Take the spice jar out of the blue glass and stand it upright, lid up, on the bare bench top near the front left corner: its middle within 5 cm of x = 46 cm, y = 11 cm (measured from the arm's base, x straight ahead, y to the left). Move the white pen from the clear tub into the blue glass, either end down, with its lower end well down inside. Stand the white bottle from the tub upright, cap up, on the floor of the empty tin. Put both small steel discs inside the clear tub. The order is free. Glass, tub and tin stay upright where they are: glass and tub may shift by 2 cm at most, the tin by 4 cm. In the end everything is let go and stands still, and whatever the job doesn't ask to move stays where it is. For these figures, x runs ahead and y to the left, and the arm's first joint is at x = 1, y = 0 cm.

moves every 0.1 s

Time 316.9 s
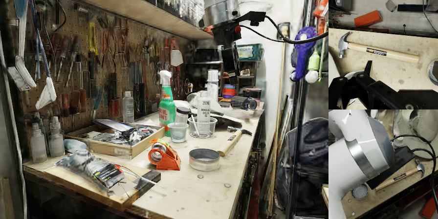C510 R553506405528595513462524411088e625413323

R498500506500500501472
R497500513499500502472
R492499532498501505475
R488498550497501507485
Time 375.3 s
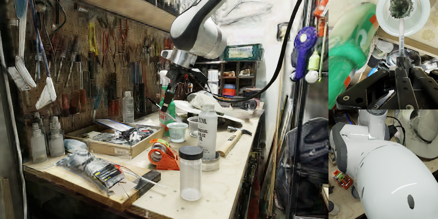C510 R498532439464593513490510401007e595426353

R502499498
R502499499
R502499499
R502499499
R502499499
R502499499
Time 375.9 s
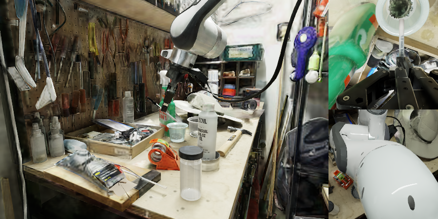C510 R498532439465593513490510401007e595426352

R502500499
R502501499
R502501499
R502501499
R505507499500500502493
R508513499500500504493
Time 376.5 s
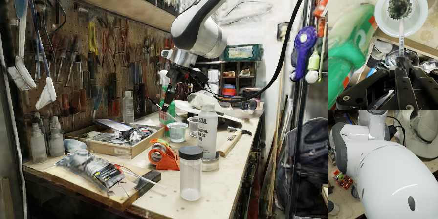C510 R498532438465593512491510401007e595426352

R512521500501500507493
R514527502501500509493
R513527502501501507493
R510524503502501505493
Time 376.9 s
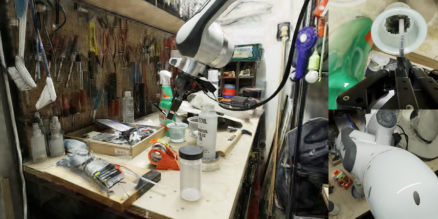C510 R504539437460591511491508401007e596426353

R504519503502501503493
R499516504502501502493
R496512505502501502493
R496509506501502502493
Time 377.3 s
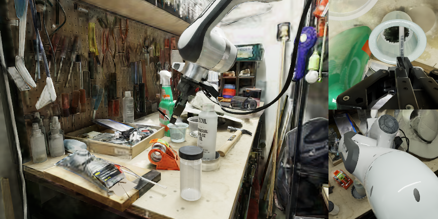C510 R505543437460591511492509401007e596426354

R495507506501502503514
R495506507501502503514
R495506507502502503514
R495505507502502502505
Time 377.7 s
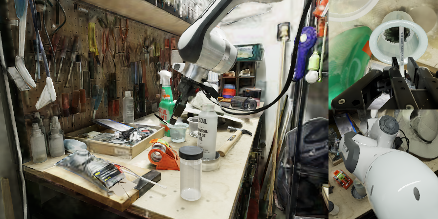C510 R505543437459591512491509401021e596426354

R498500504
R501493502
R510474498500500501540
R517458495500500501540
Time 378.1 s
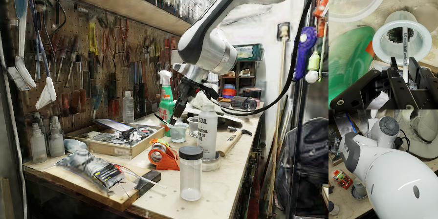C510 R506542439459590514490510401029e597426354

R525444488500500501540
R531438480499500500540
R530448478498499499540
R528460479498500498531
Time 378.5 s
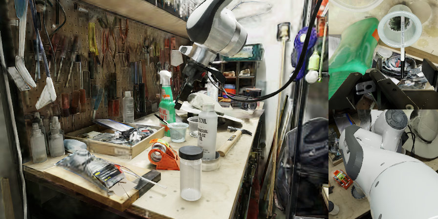C510 R510527437456589515490511401067e604420346

R521477483498500498521
R516490488498500498512
R512497491498501497500
R510499494497501497500
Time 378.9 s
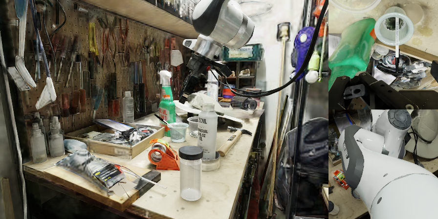C510 R513523434456589515491512401084e607418342

R508498495498501498500
R508497496498501498500
R507496496
R505496496
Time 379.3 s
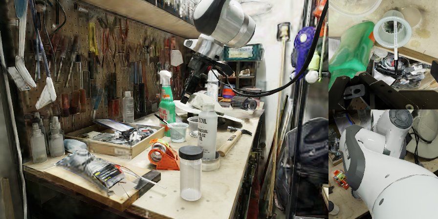C510 R515523434458590513490510401084e608418342

R502497497
R500499498
hold
hold
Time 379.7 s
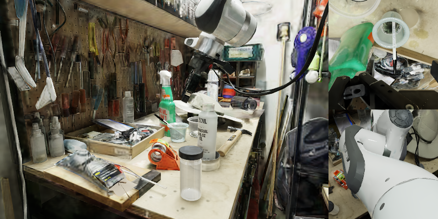C510 R515523433458590513490510401084e608417341

hold
hold
hold
hold
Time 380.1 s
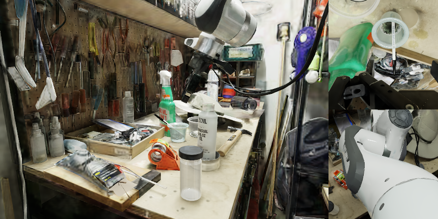C510 R515523433458590513490510401084e608417341

hold
hold
hold
hold
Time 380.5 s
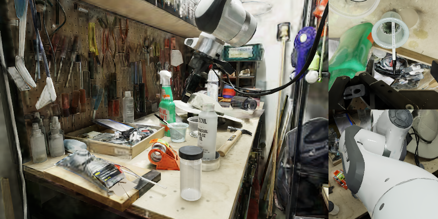C510 R515523433458590513490510401084e608417341

hold
hold
hold
hold
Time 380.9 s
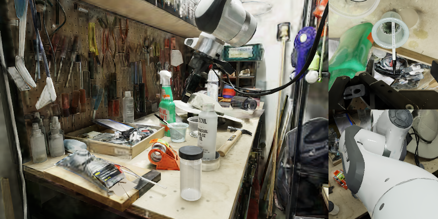C510 R515523433458590513490510401084e608417341

hold
hold
hold
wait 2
R499499501
done
